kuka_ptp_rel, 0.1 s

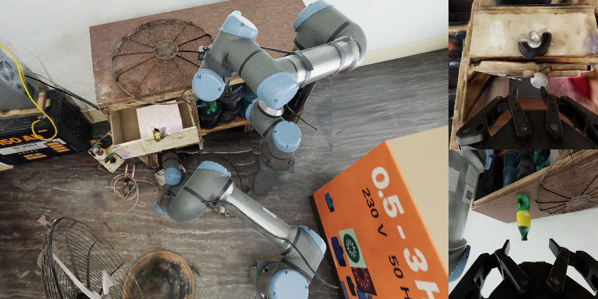R joints -48 -67 -92 -163 54 -26, 263 -432 851, -7 -86 -50, 100 -8 0, 88. L joints -119 -171 -72 37 52 -165, 580 -394 243, 32 -88 -34, 94 34 0, 54. Camera 213 202 1499, 3 -39 -92, -100 -9 0

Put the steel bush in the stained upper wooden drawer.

R: GRIP(87.3)
L: PTP_REL {A1 -0.37, A2 -1.59, A3 2.66, A4 -0.94, A5 0.34, A6 -0.20}
L: GRIP(53.5)
